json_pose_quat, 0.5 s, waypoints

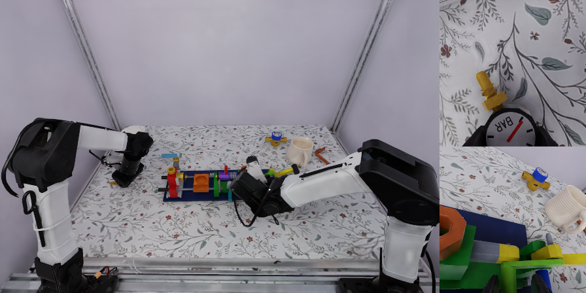R 319 -130 91, 88 -20 -43, 1 -90 44, 28. L 367 396 31, 16 46 -88, 94 -34 -1, 43. Camera -173 6 660, 77 2 -64, 1 -100 -2
{"right": {"position": [0.319, -0.130, 0.091], "rotation": [0.190, 0.838, 0.120, 0.498], "gripper": 0.028}, "left": {"position": [0.367, 0.396, 0.031], "rotation": [0.147, -0.795, -0.553, -0.201], "gripper": 0.043}}

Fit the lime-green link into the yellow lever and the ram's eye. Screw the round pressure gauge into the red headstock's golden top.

{"right": {"position": [0.296, -0.127, 0.096], "rotation": [0.199, 0.837, 0.134, 0.492], "gripper": 0.029}, "left": {"position": [0.357, 0.377, 0.063], "rotation": [0.087, -0.817, -0.551, -0.148], "gripper": 0.001}}
